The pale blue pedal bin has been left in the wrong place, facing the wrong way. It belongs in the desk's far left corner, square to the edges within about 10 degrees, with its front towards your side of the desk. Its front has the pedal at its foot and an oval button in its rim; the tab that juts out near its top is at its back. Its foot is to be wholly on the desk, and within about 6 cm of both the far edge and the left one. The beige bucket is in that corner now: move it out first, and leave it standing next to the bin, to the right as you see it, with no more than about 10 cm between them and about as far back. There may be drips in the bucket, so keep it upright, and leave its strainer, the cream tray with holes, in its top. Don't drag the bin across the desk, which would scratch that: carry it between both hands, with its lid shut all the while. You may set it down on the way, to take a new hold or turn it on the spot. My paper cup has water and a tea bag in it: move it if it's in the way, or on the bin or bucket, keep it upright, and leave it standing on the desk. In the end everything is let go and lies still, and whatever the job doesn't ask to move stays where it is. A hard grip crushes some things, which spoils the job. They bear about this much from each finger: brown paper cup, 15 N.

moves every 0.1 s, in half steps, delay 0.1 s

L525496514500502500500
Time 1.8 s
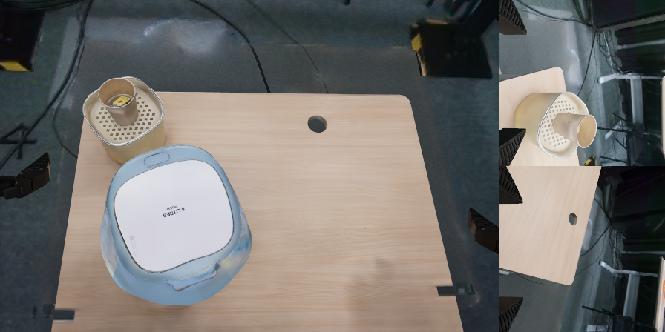C565 R611661314470559575592499538108e595642191 L413665333521558578597497476108e428659215

L553492529502504502500
L549490526
L551490525
L555488531502502500500e496498518
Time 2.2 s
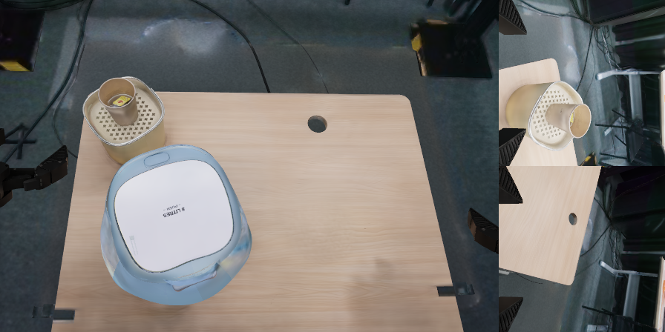C565 R611661314470559575592499538108e595642191 L421664337521558578597498475108e429659218

L555486529504506500500e489496515
L544490524502506502494
L549492526502504502494
L549492526502504502495
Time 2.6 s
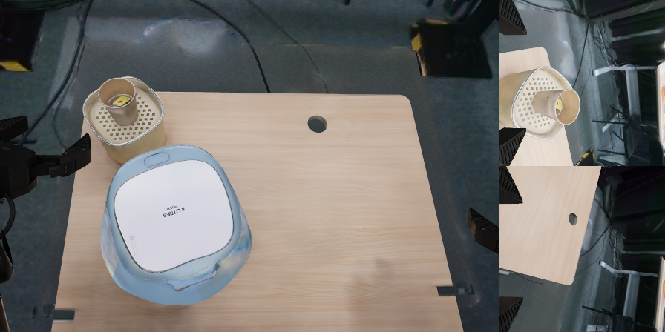C565 R611661314470559575592499538108e595642191 L431662343523557579596500472105e429658222

L530496515
L521496512
L521496512e491498509
L525496512e489496507
